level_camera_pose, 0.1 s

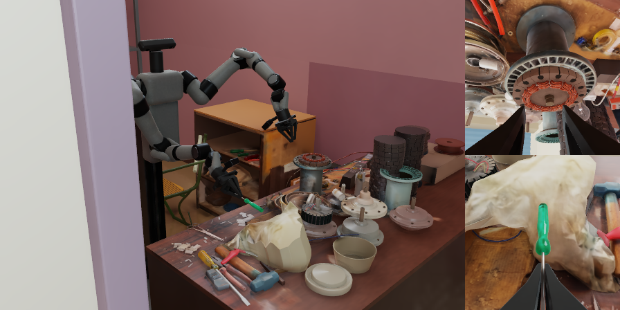R 26 717 1525, 65 48 -60, -68 1 -73, 3. L 258 601 1854, 37 92 -16, 43 -2 90, 33. Camera 871, 0 34 94, 100 0 0
R507679631565548440432501427003 L565650713537592484543498590033

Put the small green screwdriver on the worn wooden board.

R511687638574547452446499416000 L565650713537591484543498590034
